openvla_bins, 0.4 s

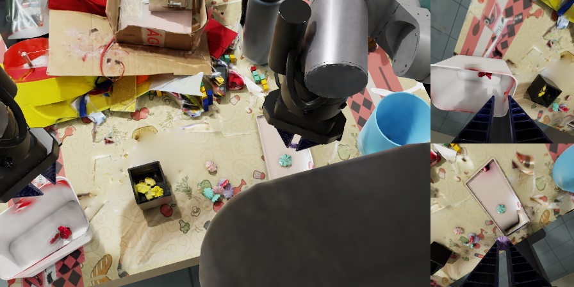R 132 1 753, 0 36 93, 93 34 -14, 14. L -267 65 702, 0 36 93, 70 -67 26, 23. Camera 836, 0 -36 -93

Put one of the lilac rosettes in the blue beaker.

204 102 99 128 128 128 0 128 128 128 128 128 128 55
